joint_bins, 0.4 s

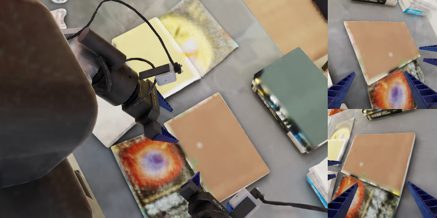R joints 14 -23 2 -122 -53 63 -99, 298 -149 55, 50 54 -68, 32 -84 -43, 103. L joints 8 22 -24 -122 33 53 80, 295 32 54, 48 -58 -66, -34 -81 47, 103. Camera 142 -196 975, 16 28 -95, 87 -50 0

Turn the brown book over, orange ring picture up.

128 129 130 135 128 123 123 255 126 131 124 135 128 119 127 255
